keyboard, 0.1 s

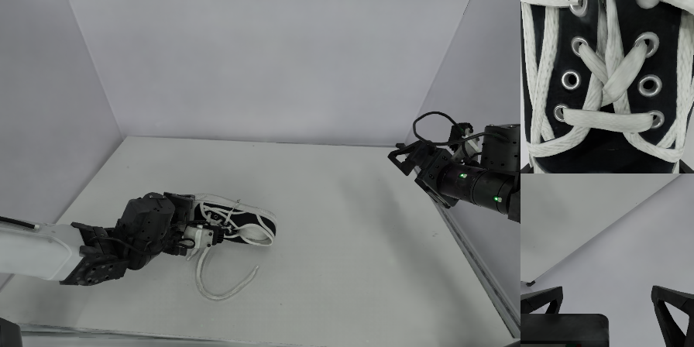R 310 341 412, -27 45 85, -78 -62 7, 93. L -164 480 399, 24 48 84, -17 87 -45, 85. Camera 594, 1 66 75, 100 -1 0

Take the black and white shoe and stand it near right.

R> a2 r5 w1 j1 L> d5 r20 w6 i3 q1 l2 x41
